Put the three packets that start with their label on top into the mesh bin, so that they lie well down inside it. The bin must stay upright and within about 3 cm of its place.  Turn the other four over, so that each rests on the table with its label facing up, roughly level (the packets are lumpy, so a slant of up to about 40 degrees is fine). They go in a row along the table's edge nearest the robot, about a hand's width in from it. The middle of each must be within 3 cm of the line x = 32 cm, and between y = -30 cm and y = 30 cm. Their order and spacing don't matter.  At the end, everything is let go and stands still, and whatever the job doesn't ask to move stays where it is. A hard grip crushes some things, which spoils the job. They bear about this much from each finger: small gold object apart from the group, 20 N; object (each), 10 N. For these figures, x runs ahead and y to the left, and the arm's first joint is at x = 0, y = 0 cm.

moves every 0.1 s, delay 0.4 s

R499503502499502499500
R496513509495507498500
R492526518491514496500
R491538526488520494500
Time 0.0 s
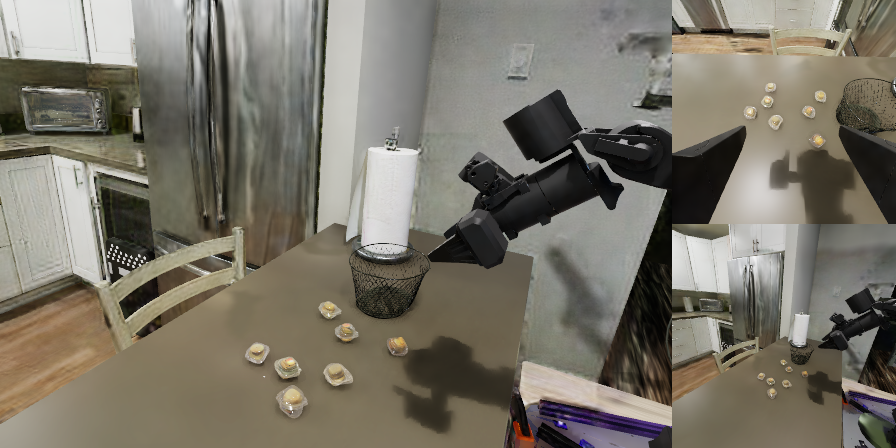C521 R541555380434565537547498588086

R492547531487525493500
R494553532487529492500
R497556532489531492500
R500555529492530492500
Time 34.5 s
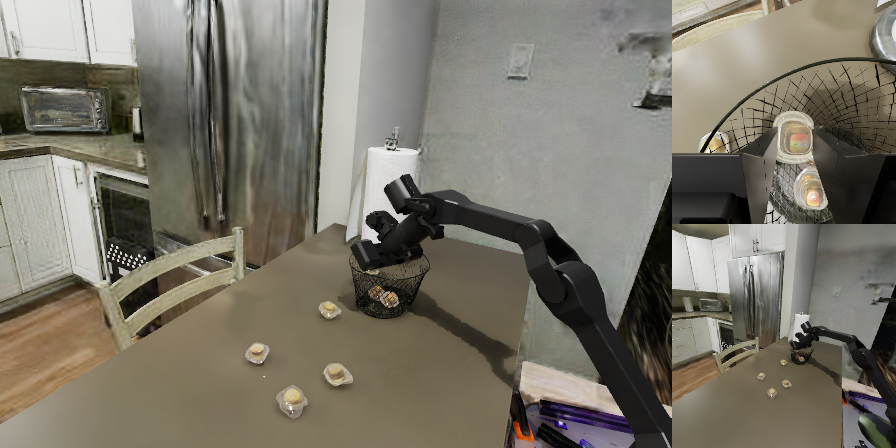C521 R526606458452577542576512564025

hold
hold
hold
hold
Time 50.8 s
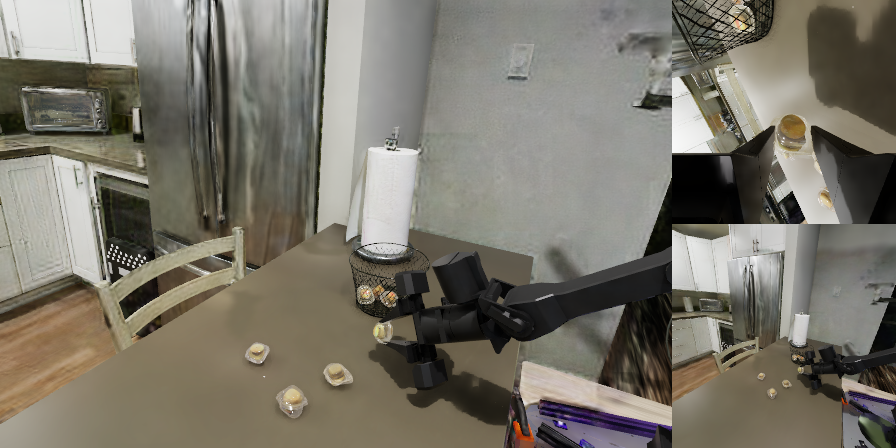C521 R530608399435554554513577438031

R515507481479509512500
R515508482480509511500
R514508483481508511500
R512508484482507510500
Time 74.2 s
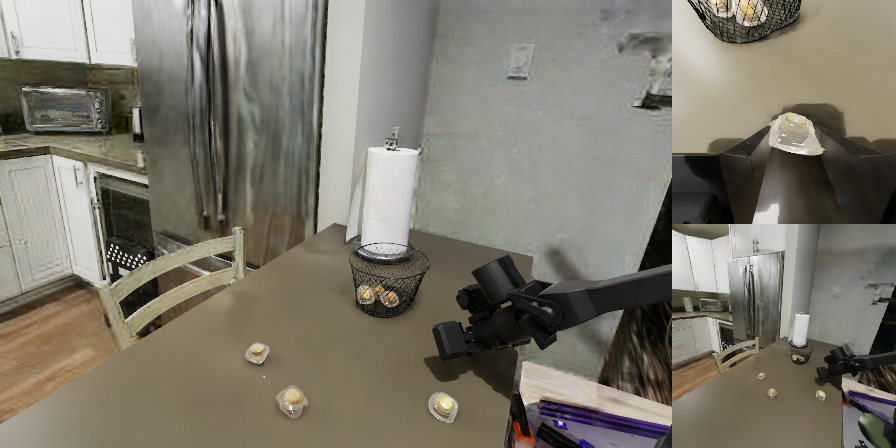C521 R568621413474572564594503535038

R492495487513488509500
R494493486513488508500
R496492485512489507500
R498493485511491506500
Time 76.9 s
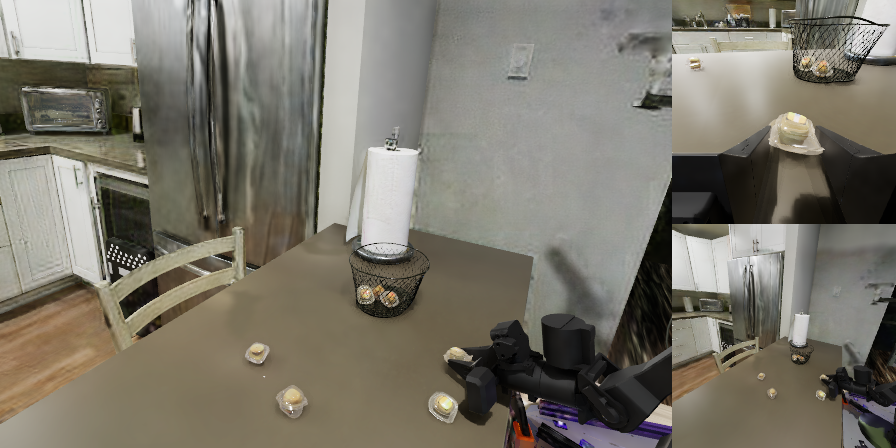C521 R562618399432529568570498571038

R500503500
R501502500500500500527
R500500500500500500527
R500500500500500500515
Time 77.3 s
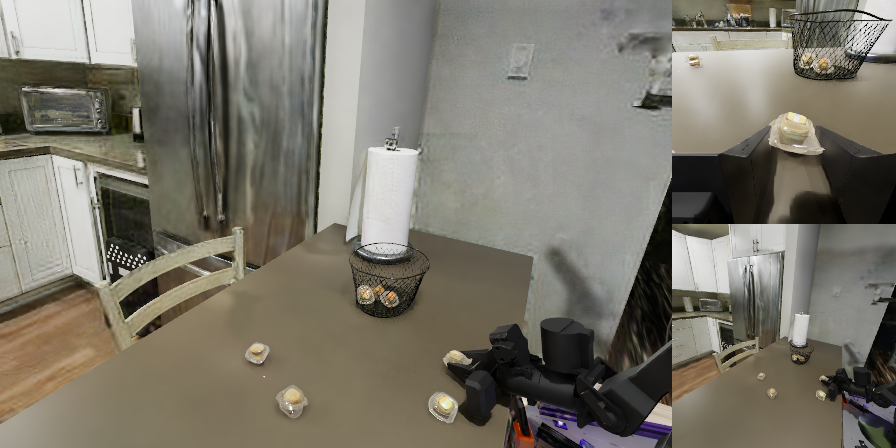C521 R562619399432529567570498571038

hold
hold
hold
hold
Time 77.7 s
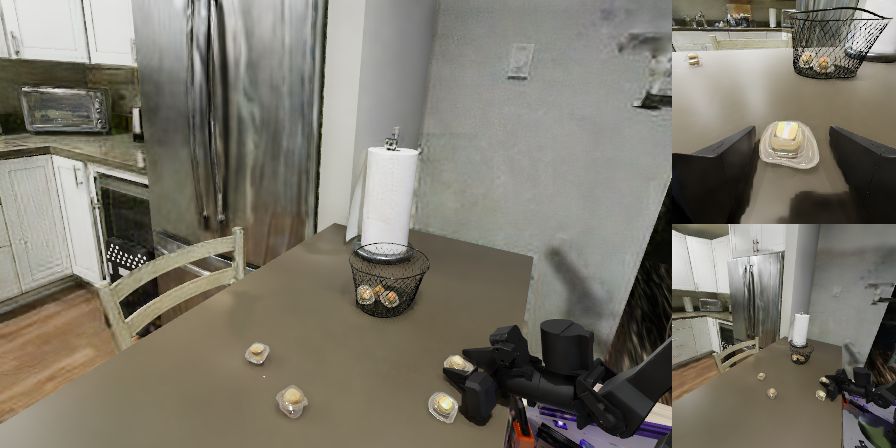C521 R562620399432529567570498572066

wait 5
R501490500500501504500
R503468499500503514500
R505451498499504522500
R505458497499502520500
R503480498499501510500
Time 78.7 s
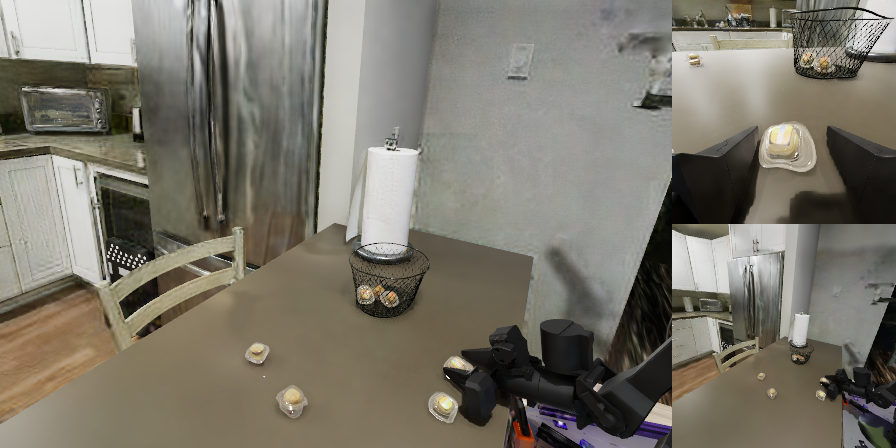C521 R562618399432528568570498571063

R501495499
hold
hold
hold
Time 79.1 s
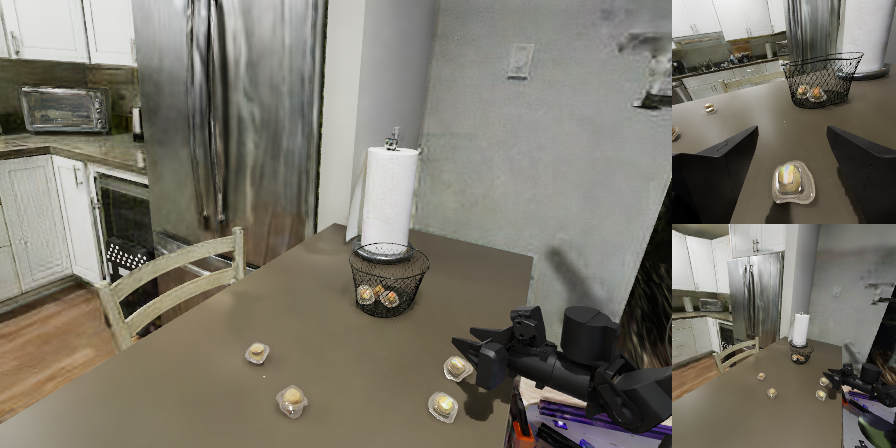C521 R563604398430511570571516568063

hold
R495498500501499500500
R481496500501494498500
R463493499501489496500
R445492497501484494500
R430493492502480493500
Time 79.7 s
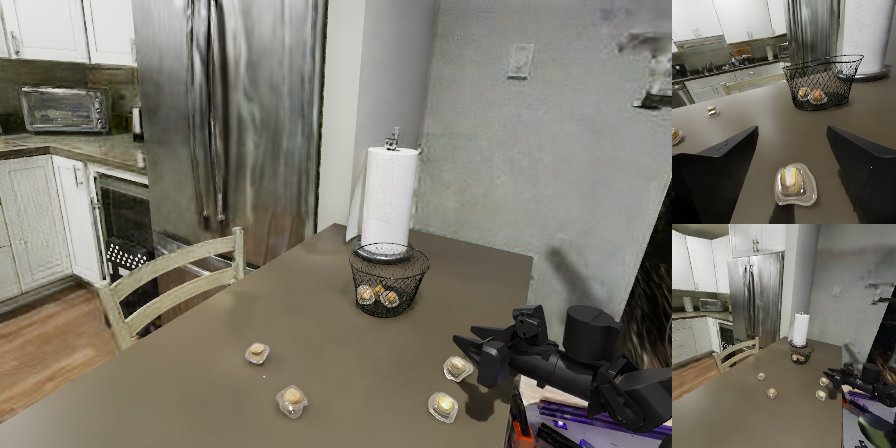C521 R563604398430512570571516569063

R420497485502477493500
R414502477503475493500
R412508469504475493500
R417514461504476494500
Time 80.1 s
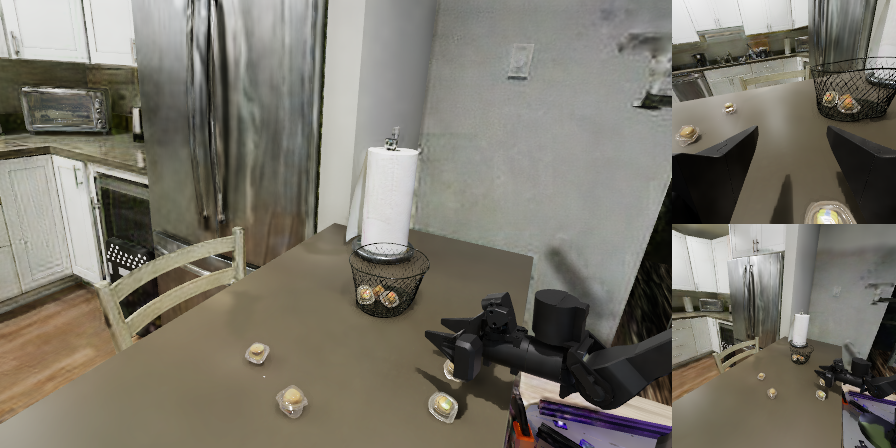C521 R543601397418516555556510582063

R426517458503478495500
R439518459503481496500
R455516465503485497500
R473510478502491498500
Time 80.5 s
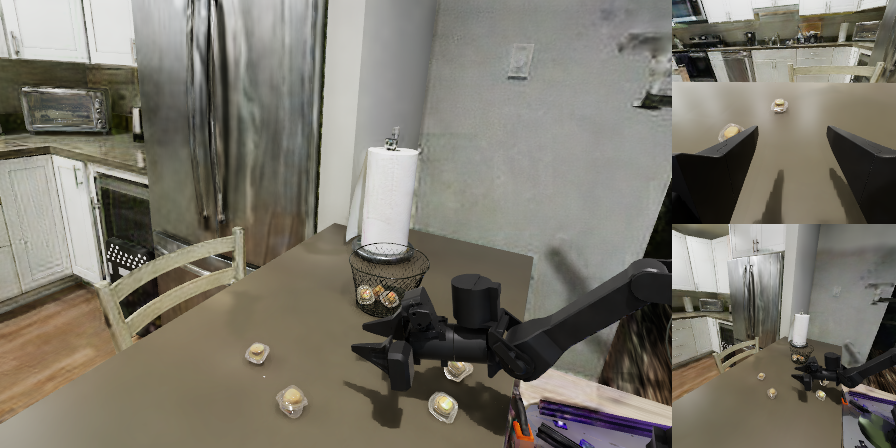C521 R508604386406523525526502597063

R489504491500497499500
R498501499
hold
hold
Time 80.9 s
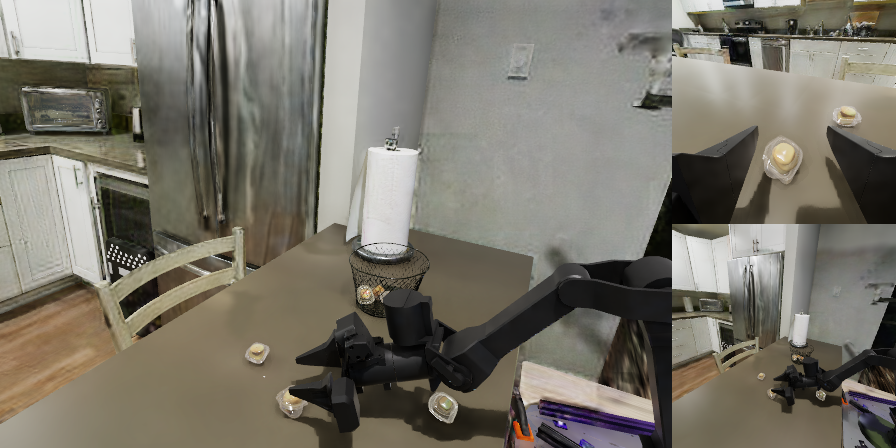C521 R489610372404527505504499600063

hold
R500510501
R500526501
R501530499
R501517499
R500504500
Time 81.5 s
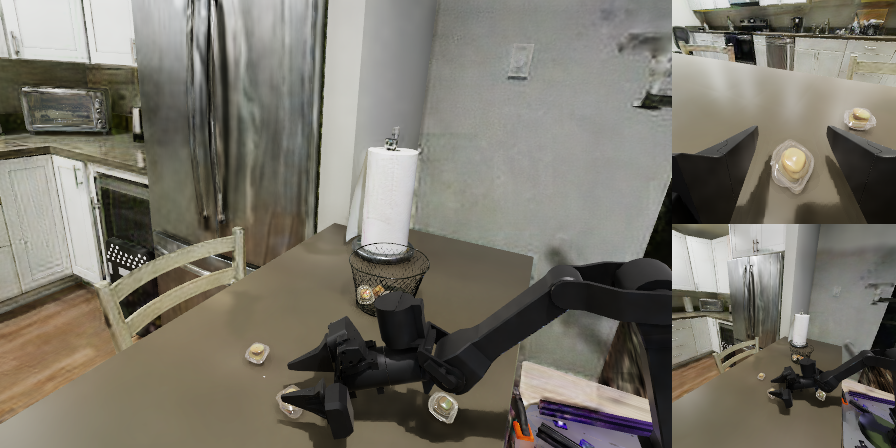C521 R488612372404527504504499600063

hold
hold
hold
R499499500500499501495
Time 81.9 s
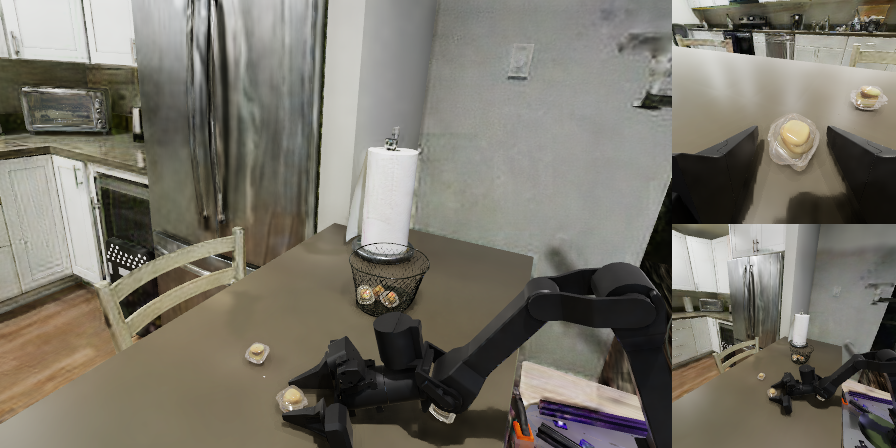C521 R489620372404528504504499600063

R500500500500500500495
R500499500500500500495
R500501500500500500495
R500499499500500500495
R500499500500500500495
R500501500500500500495
